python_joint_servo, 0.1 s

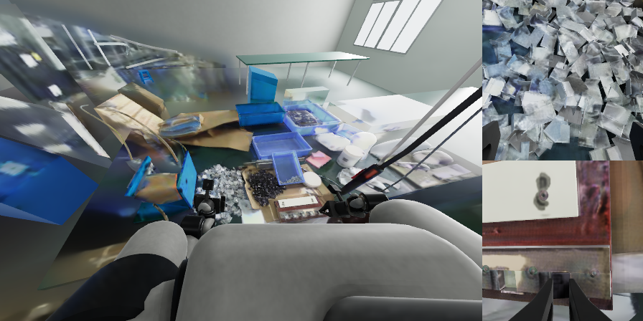R joints 31 39 27 -123 22 73 -37, 348 -348 40, 29 30 -91, 5 -95 -30, 11. L joints 48 24 3 -148 7 45 -1, 387 191 104, 76 -7 -65, -9 -100 0, 89. Torso joints 706. Base. Camera 62 60 694, 70 0 -72, 0 -100 0
right.servo_j([0.539, 0.687, 0.472, -2.144, 0.376, 1.277, -0.651])
right.gripper.move(0.011)
left.servo_j([0.845, 0.421, 0.061, -2.584, 0.127, 0.784, -0.011])
left.gripper.move(0.089)
torso.move(0.706)
base.move(0.000, 0.000, 0.000)

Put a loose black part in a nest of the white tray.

right.servo_j([0.538, 0.692, 0.474, -2.147, 0.375, 1.273, -0.651])
right.gripper.move(0.007)
